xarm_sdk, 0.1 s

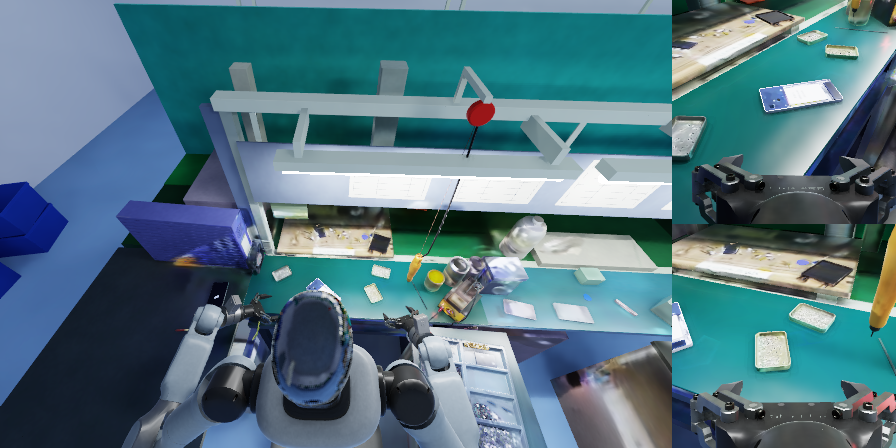R 355 -285 100, 74 25 -62, 31 -95 0, 103. L 370 220 83, 44 -66 -61, -84 -55 -1, 103. Camera -119 -37 1193, 66 1 -75, 2 -100 1
right.set_servo_cartesian([355.3, -285.5, 100.0, -179.7, -51.4, 18.0])
right.set_gripper_position(850)
left.set_servo_cartesian([370.3, 220.0, 83.0, -179.0, -52.7, -57.5])
left.set_gripper_position(850)

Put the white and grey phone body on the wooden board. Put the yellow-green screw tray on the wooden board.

right.set_servo_cartesian([374.0, -272.0, 95.7, -180.2, -50.7, 19.9])
left.set_servo_cartesian([388.5, 195.9, 74.7, -179.0, -52.6, -67.0])
